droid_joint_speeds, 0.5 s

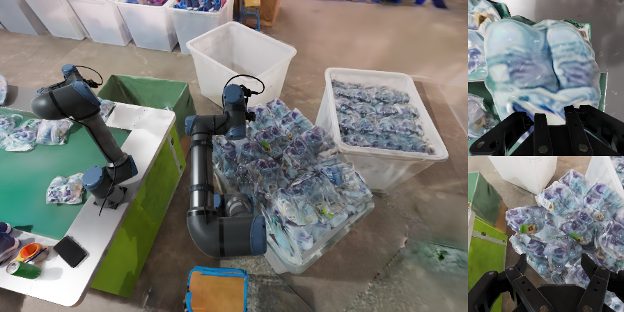R joints -73 -53 -112 -76 82 15, 372 -373 420, 49 0 -87, -3 -100 -1, 88. L joints -43 -106 -97 -66 90 47, 492 635 155, 1 0 -100, -1 -100 0, 25. Camera -433 -527 1234, 57 13 -81, 23 -97 0

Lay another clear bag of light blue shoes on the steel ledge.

[0.00, 0.00, 0.00, 0.00, 0.00, 0.00, 0.00, -0.23, -0.42, 0.21, 0.21, 0.00, -0.19, 1.00]
